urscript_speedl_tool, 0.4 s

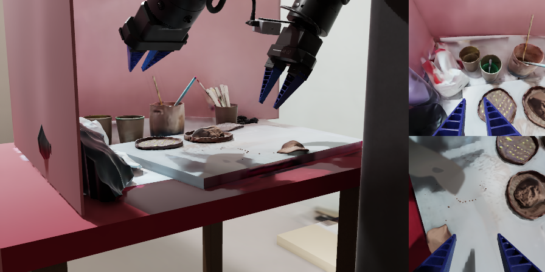R 128 104 934, -50 86 -13, -39 -9 92, 55. L -126 33 901, -48 58 66, 81 0 59, 26. Camera 215, 0 18 98, 100 0 0

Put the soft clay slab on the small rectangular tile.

speedl(in_tool([-0.106, -0.143, 0.022, 0.57, -0.29, -0.71]), a=5) # right
rq_move(91) # right
speedl(in_tool([0.000, 0.000, 0.000, 0.00, 0.00, 0.00]), a=5) # left
rq_move(190) # left
